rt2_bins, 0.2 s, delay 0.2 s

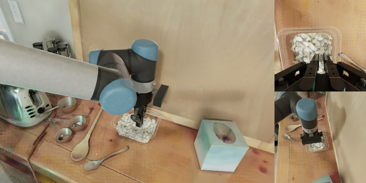R 501 -387 87, -1 0 -100, -100 -8 1, 10. Camera 77 -568 547, 74 35 -57, 45 -89 4

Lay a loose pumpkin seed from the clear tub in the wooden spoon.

0 98 154 125 128 129 76 255
